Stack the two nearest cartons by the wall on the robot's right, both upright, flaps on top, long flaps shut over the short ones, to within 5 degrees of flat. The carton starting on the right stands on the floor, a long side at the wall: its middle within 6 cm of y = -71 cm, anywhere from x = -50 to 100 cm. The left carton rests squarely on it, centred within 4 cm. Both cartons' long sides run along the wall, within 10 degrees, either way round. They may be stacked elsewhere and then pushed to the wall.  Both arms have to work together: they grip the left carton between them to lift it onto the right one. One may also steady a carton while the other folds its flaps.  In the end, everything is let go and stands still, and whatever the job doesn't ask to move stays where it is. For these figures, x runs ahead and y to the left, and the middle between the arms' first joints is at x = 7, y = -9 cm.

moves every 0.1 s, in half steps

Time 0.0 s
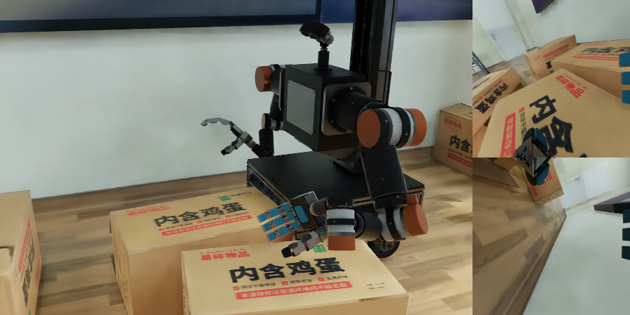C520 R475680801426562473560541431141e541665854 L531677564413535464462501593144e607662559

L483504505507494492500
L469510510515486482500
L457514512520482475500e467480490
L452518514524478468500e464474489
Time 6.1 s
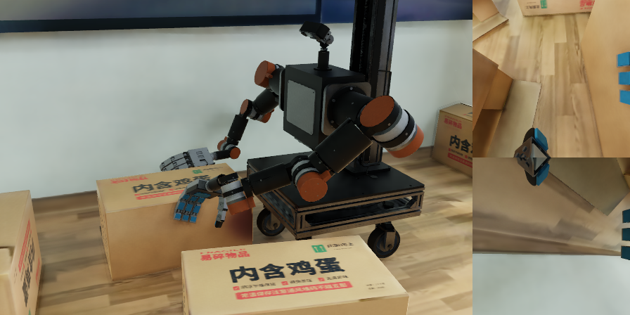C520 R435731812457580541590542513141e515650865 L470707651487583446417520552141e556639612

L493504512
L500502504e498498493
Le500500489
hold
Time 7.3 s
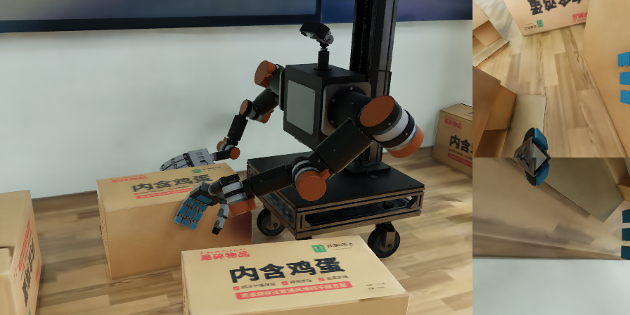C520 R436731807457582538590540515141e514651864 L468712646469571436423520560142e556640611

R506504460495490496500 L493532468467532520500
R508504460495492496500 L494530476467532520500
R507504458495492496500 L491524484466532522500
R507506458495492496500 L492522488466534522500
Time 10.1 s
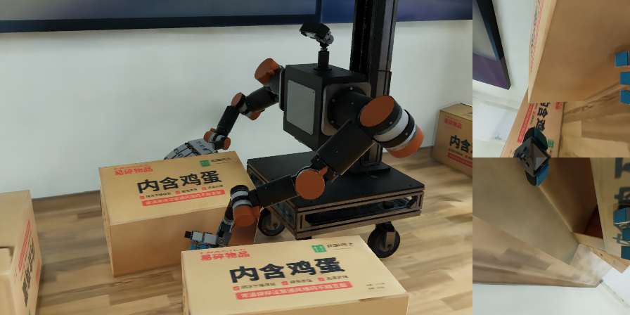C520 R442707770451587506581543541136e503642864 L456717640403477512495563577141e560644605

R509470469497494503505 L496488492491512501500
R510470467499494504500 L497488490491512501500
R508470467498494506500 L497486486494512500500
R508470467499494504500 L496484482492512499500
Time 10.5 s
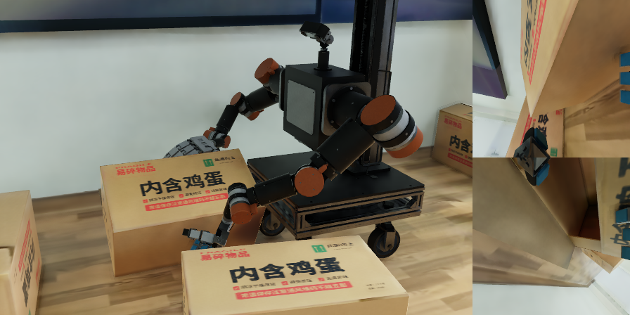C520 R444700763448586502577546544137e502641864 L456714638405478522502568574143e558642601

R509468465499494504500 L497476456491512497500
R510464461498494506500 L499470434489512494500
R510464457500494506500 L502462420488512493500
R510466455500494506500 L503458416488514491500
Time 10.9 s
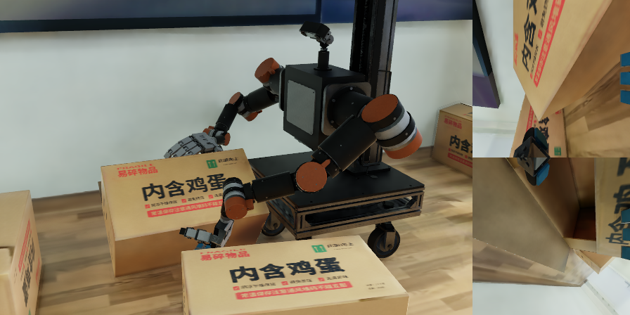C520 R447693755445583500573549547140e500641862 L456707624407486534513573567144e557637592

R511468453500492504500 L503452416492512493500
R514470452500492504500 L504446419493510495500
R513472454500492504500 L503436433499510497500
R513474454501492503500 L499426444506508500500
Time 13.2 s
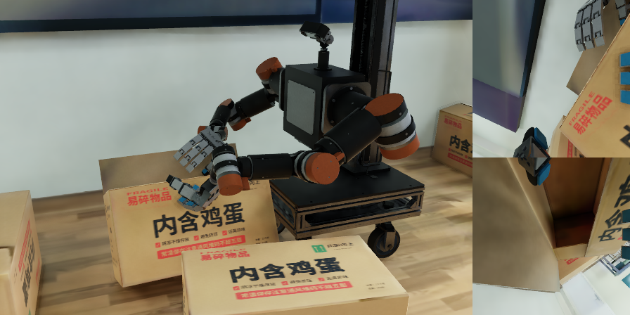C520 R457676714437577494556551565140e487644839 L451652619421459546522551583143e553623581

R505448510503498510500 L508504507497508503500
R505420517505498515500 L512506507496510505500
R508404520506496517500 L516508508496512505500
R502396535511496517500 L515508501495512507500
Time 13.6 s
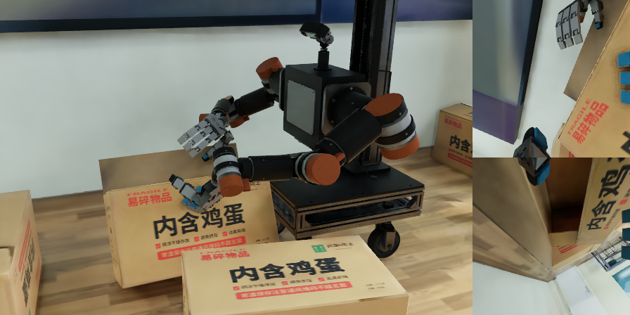C520 R459659719429570496548553569140e487640844 L453653621427457554526555579142e553624580

R496394545514498514500 L513506494495512509500
R491404559518500509500e511502523 L513508483494514511500
R490414567520502503500e503492520 L513510475491514512500
R491444571515504493500 L519514466490514511500e510512484
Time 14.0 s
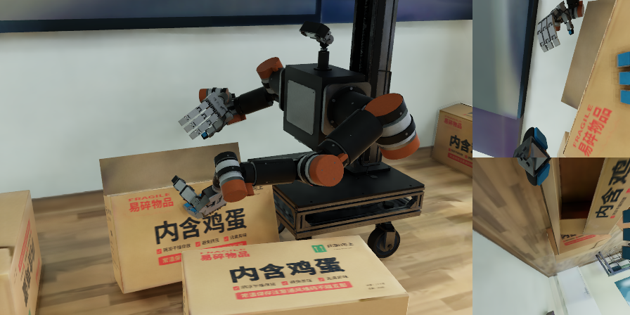C520 R457641732426567506547544577141e488637850 L457655617438455564530562573141e555624577

R488470572515504488500 L523522460487516512500e513516483
R492500561514504486500e512496526 L522526457490514511500
R495516549509506486500e518518515 L523530460488512508500
R500528530506506485500 L521528465489508507500
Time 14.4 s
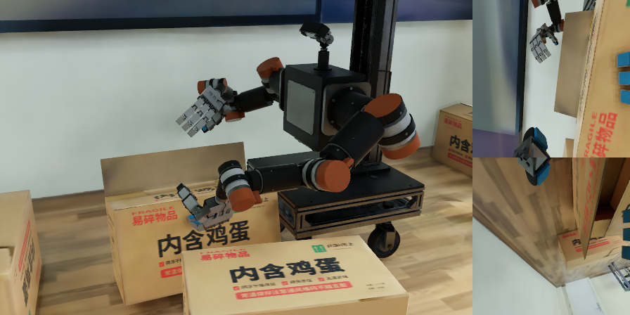C520 R456641744434574514553532578141e489635855 L462660608449457574532571563141e558627573

R498532516505504487500 L519528471490506505500
R500534504504502489500 L517526476492506504500
R503536497504502489500e502524482 L514524480493506502500
R502540488505502491500e500528472 L513524481493506502500
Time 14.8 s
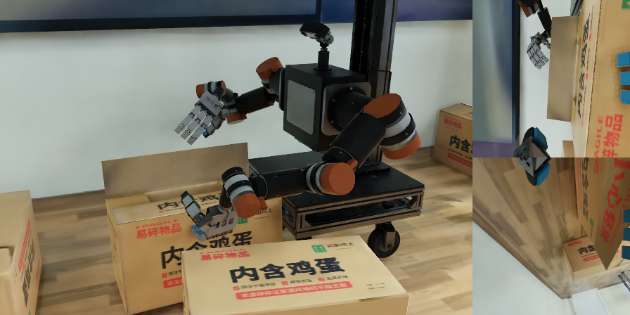C520 R456649744441579519558525578141e490638854 L465666603454460579533575557142e560629570

R501542479503502491500 L514524484493506502500
R498550471504502489500 L512520490493506502500
R495554466506502489500 L510514495495506502500
R494552464506500489500 L507506505497506503500
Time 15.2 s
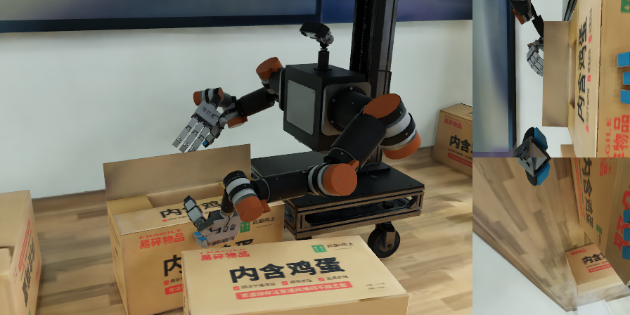C520 R455660738448582523561517578141e489642848 L468669602458463583534578552143e561629569

R492548463506502489500 L504502512499506502500
R494530476503502492500 L498502523
R493510489500502496500e501512481 L495500530502502501500
R494504498500504494500e502510488 L493500536504502501500
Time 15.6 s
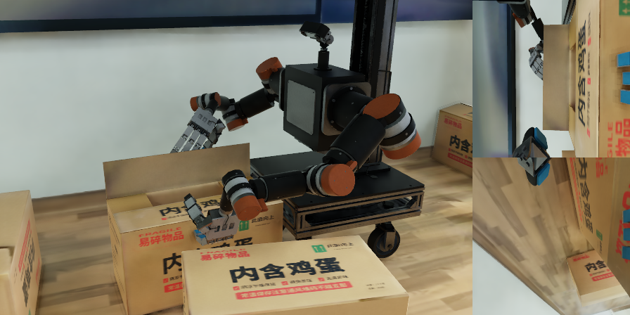C520 R454665734453585525563512577141e488644842 L467669607461462584535578552143e560630571

R494498500 L491502537504502501500
R493496502500502496500 L492502540504502501500
R492496504 L492502540504500501500
R492496510500502496500 L489502547505502504500
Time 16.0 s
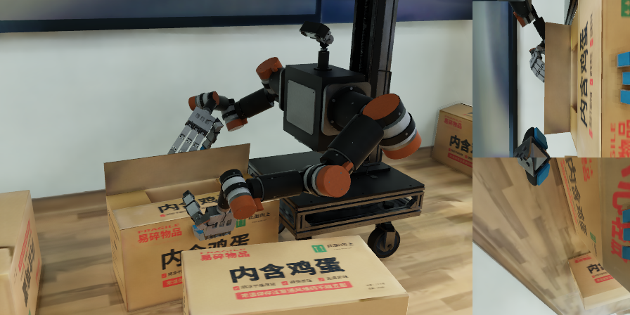C520 R452665735456586526564510576141e487643842 L465670615462459583534577554143e559632575

R493496514500504494500 L484502554504502506500
R491496518503504492500 L480500561502500505500
R492496523503504492500 L480500565502500505500
R493500525503506492500e506504507 L480500567502502507500
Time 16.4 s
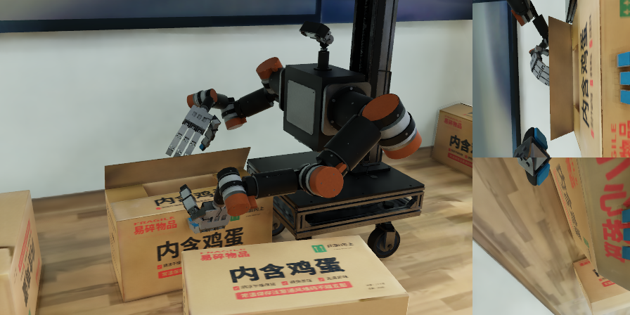C520 R451664739462588528567505574141e487642844 L461670628464455582530577555142e557633582

R494504528503506492500e506506507 L478500566501502509500
R494508528503504492500 L478498566500500511500
R493510531505504491500 L478498566498500512500
R493514531505506491500 L480498567497502514500
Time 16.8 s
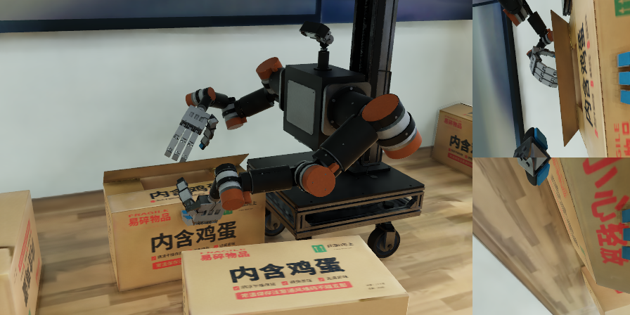C520 R450666745469589532570499571141e488642846 L455669642468453583523580555141e555634590

R493516531505506491500 L480496567497502514500
R495520530505506491500 L481496563497500514500
R494520528505506493500 L483496558497500514500
R498520516505504493500 L491498537498502510500
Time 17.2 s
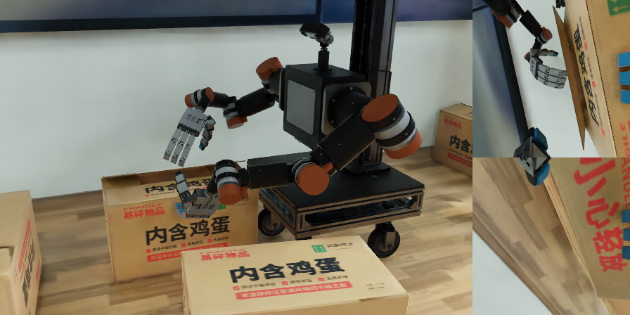C520 R448670751476590537573492568141e489642848 L451669654474452584515584553142e554635598

R500520506505502493500 L495500519
R503520499502502494500 L497500508
R506518496502502494500
R506520496502500494500 L500500500499500502500
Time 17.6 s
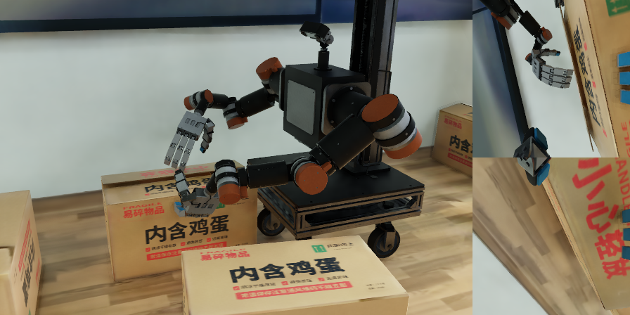C520 R449674751480590539573487567141e489643847 L451669656475452584514584552142e554635599

R504520495502500494500e504512489 L502502501
R505516498 L502502501
R503510497499500497500
R501506498
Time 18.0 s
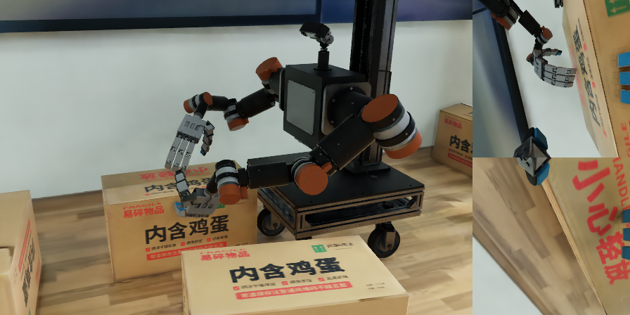C520 R450677751483590539573485567141e490644846 L451669656475452584514584552142e554635599

hold
hold
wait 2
R506496477502498501500 L513498481501502496500
R510490455501494503500 L526498463503506492500
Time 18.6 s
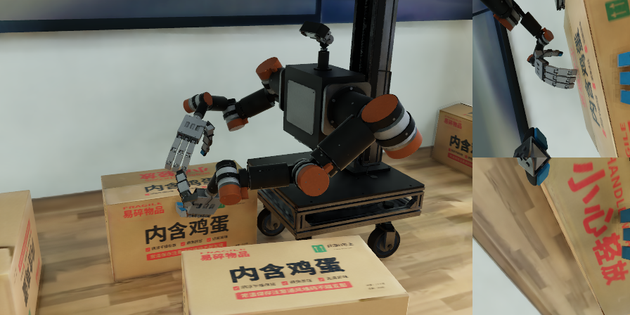C520 R451677747482590540572485568140e488644843 L453668654475452584517583553142e555636596

R514484433500488506500 L540500444503508486500
R518480417499486508500 L551496431504508482500
R522480412499488508500 L554494428502508484500
R522480410499488508500 L553496430501508485500
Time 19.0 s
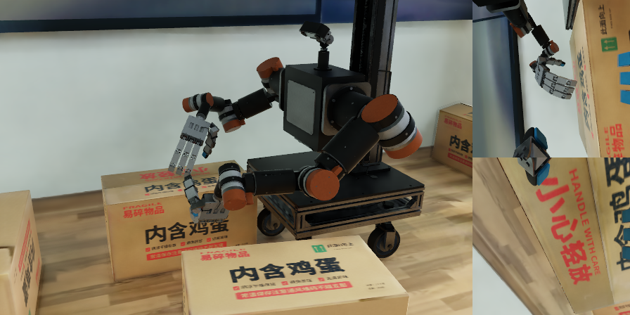C520 R455673730474589537566489574141e483642830 L464667640475453584530579553142e558637585

R525484409503488510500 L556494433501506485500
R528486408505490510500 L558492434501506485500
R529492409508490512500e492488401 L558492436501508485500
R532498407512492513500e501488392 L558488436501506485500
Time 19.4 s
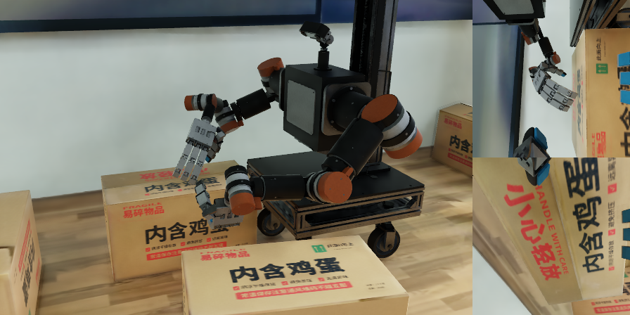C520 R460671711464584540562489578141e480638811 L477665626474454585542574552142e563637574

R539512412517492517500 L559486439500506487500
R537528422523492519500 L561488439500506487500
R532542443530494524500 L563488440501506485500
R529550462534496530500e542494398 L562488442499506487500
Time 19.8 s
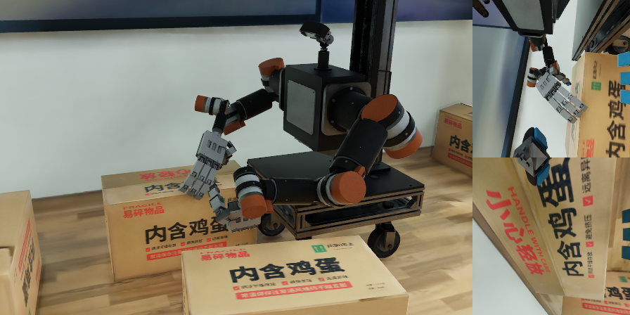C520 R467679697450567554561484577141e483633789 L491663613474457586552569550142e568636564

R520542486530496528500e543506424 L562488442499504487500
R516532504527498520500 L564488443499504487500
R502516518517500513500 L565488445499504487500
R498502523509502505500 L565490445499504487500
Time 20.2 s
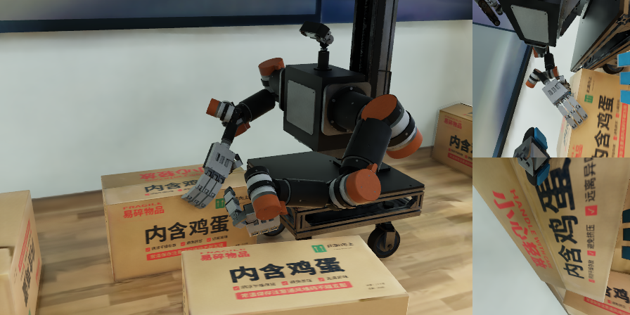C520 R469684698441551563563479575141e488634780 L505660601473460588561563548142e575634555

R495500526506504502500e505520508 L568492444499504487500
R494498523e507524511 L568492444496504488500
R498500529503502499500 L569496446496502488500
R493498536506504500500 L571498447497500486500
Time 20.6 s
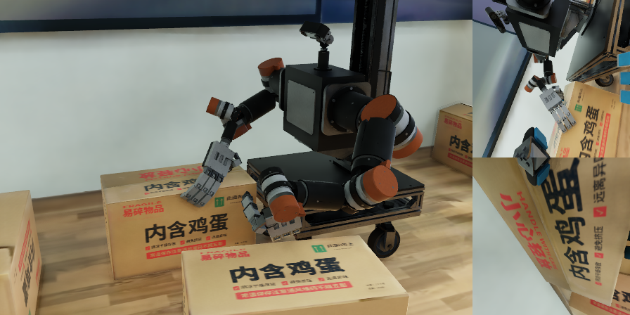C520 R468684705442548566565477573142e488637783 L521658590471465589568558545142e584631547

R489496541506506500500 L573500446497500486500e555468454
R486494544506506500500 L573500446497500486500e557460455
R484494549508506501500e497512520 L575502447497500486500
R483494553510506502500e499516521 L576504451497500486500
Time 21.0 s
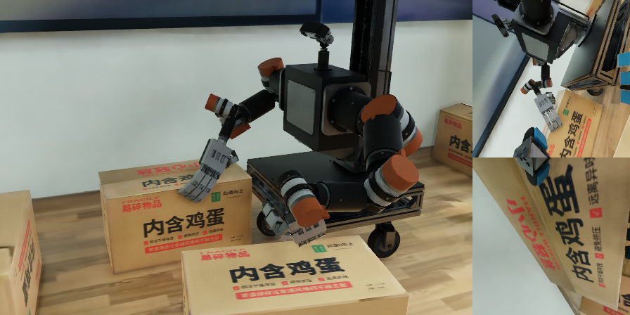C520 R465683715445543571568474568142e486637787 L537658579468470590574551543142e596625539

R482496555509508499500 L579504452497498486500
R477496556508508501500 L581504453497498486500e564460470
R476496555508508501500 L583506454495498483500e564454472
R476496553508510501500 L582506456495496483500
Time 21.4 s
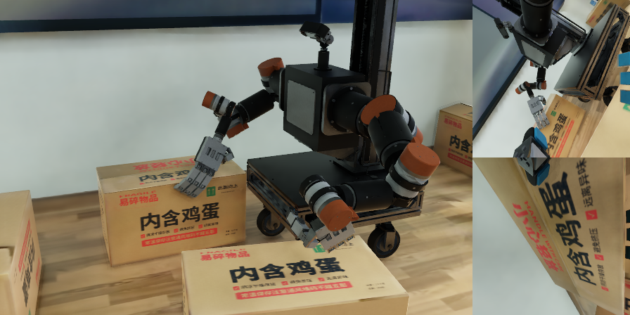C520 R460682727450538577572469562142e484638792 L554659569464476590579544543142e609618533

R478496547506508502500e499512521 L584508458495496485500
R478496543506508502500e501514520 L587508462495496483500
R482500538504508500500 L588510464495496483500
R481498535504506501500 L588514464495496483500
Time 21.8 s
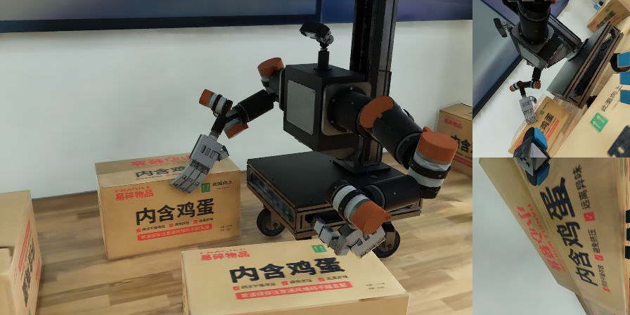C520 R456681736454535581576468557142e483640796 L573661561459483590582536544142e622611531

R478498537504508501500 L590520465494494483500
R478498537504508501500 L589522467494494483500
R488498521 L586532468492496482500
R496500505e509514499 L583544471490496481500
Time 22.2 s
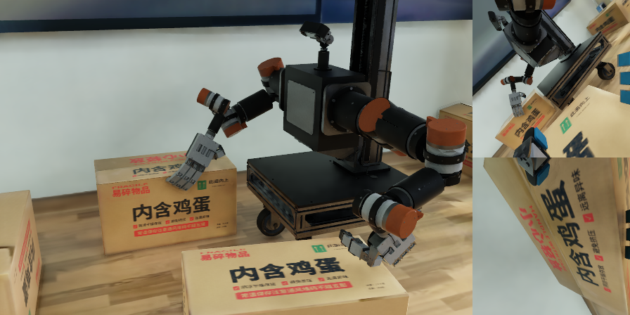C520 R452681741456532584578467553142e482640799 L592667553454494589585528545142e632604531

Re510514495 L574556472491496484500
L564564472490496486500
L546568472488498491500
L529570472486500497500
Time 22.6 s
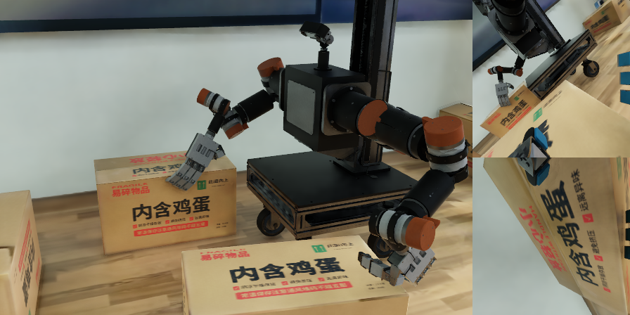C520 R453681741457533584578467553142e483641799 L603682547453505588586525545142e635602531

L516556478490500498500
L509540486492500497500
L505522493
L503504499
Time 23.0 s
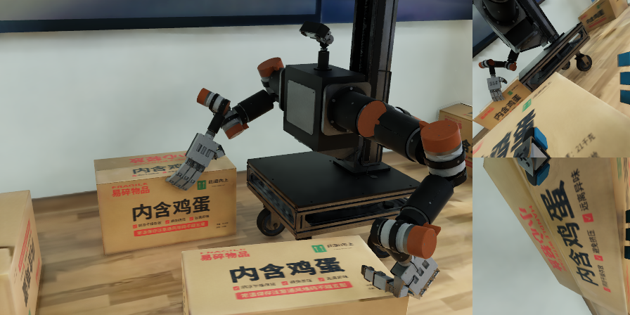C520 R452681741457533584578467553142e484641798 L605689544453510587586526544142e634605531

hold
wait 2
R518502481491508495500 L488498493499496504500
R536502460483518489500 L477496487498490506500
R553506436473528481500 L471496485497488508500
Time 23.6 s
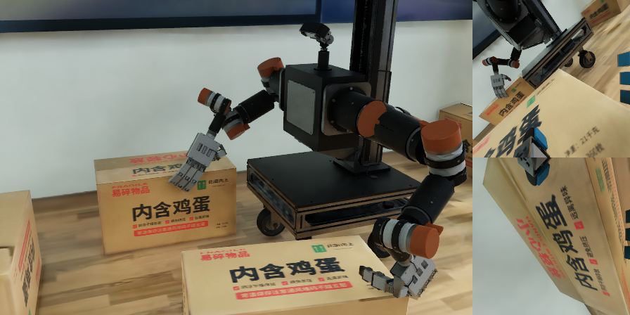C520 R458682735468544584582467548142e485642796 L602688543448510585583529547142e634604531

R565510422464536476500 L469496484497488508500
R556540433466538477500 L476496489499490504500
R544568450468538476500e513522511 L481496495499494504500
R527590484474536478500e506526543 L478496496499494504500
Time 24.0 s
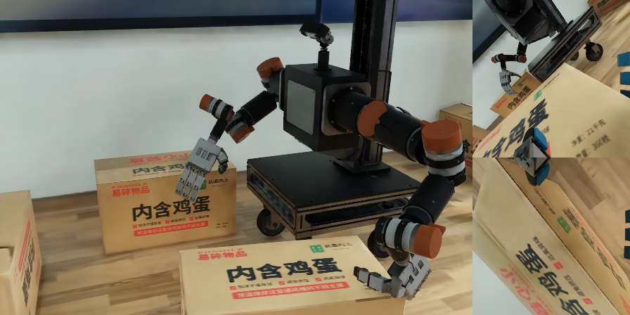C520 R469693722503567574587462531142e489646793 L597687541442509581579533552142e634605531

R505604515481534482500 L475496497500494504500
R503564514491518490500 L467496503500498506500
R502516505e486488514 L462494505499498508500
Re476474506 L459492506500498511500
